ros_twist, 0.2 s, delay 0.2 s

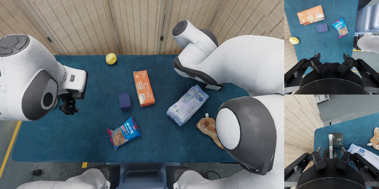R 614 -342 192, 9 -61 -79, -97 13 -21, 71. L 338 252 322, 3 1 -100, -100 1 -3, 85. Camera 130 -17 875, 39 3 -92, 2 -100 -2

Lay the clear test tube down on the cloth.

right_twist: {linear: {x: 0.004, y: 0.025, z: -0.023}, angular: {x: -0.02, y: 0.01, z: 0.06}}
right_gripper: {position: 0.085}
left_twist: {linear: {x: 0.000, y: 0.000, z: 0.000}, angular: {x: 0.00, y: 0.00, z: 0.00}}
left_gripper: {position: 0.085}
